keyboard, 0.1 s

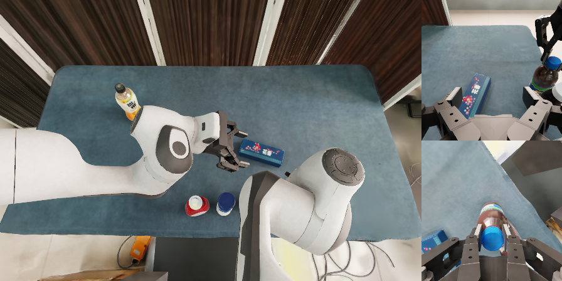R 210 697 105, -2 100 -2, -66 -3 -75, 27. L 102 659 248, 82 58 0, 0 0 -100, 85. Camera 863, 0 92 39, 100 0 0

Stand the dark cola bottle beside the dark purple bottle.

R> x27
